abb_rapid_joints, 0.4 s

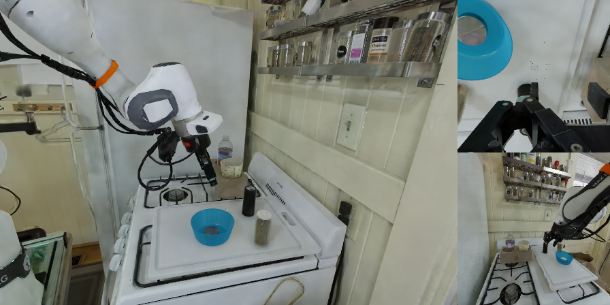R joints 0 -11 6 -150 1 160 16, 513 48 193, 36 2 -93, 18 98 9, 56. Camera 245 -545 504, 45 83 -33, 88 -47 4
MoveAbsJ [-0.2,-10.9,5.9,-149.9,0.7,160.5,15.9], vmax, fine, tool0;
g_MoveTo 55.8;

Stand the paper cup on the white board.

MoveAbsJ [4.8,-6.2,6.0,-149.8,3.0,172.4,6.4], vmax, fine, tool0;
